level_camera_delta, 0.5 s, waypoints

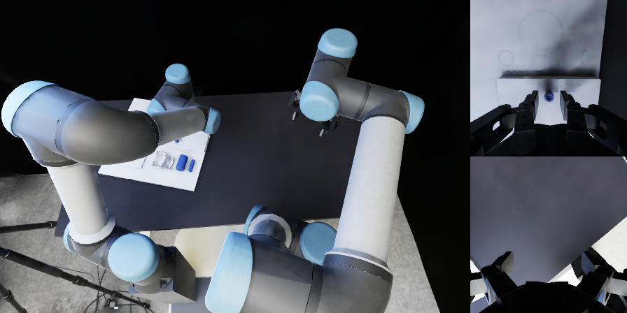R 216 694 503, 0 100 0, 77 0 -64, 85. L -180 953 683, 1 100 1, 98 0 -19, 29. Camera 1007, 0 87 50, 100 0 0

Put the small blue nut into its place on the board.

R500500500500500500499 L500509500499500500491
